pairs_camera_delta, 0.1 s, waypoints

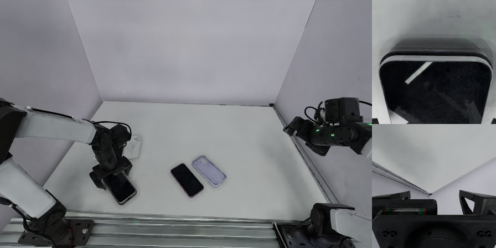R 409 47 650, -4 9 100, -83 -55 2, 99. L -276 218 695, 0 79 62, 72 -42 54, 90. Camera 652, 2 -76 -65

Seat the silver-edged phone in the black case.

R: position x=+0 y=+0 z=+0 rotation rx=+0.0 ry=+0.0 rz=+0.0 | L: position x=+3 y=-21 z=-16 rotation rx=+0.5 ry=-0.2 rz=-0.2 grip=-16
